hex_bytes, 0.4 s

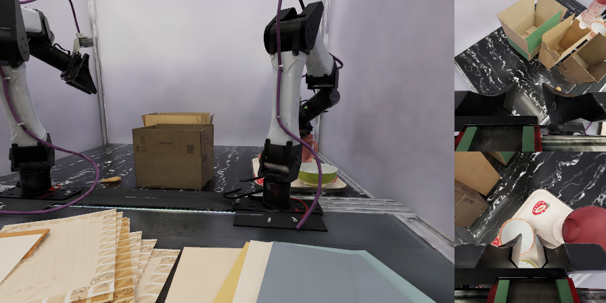R 197 137 844, -58 62 54, 77 20 60, 32. L -465 -34 884, 64 49 59, 68 -1 -73, 60. Camera 250, 0 20 98, 100 0 0

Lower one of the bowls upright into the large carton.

6B78938D379580D7C2A087F67F67FB80D7F17F44B7
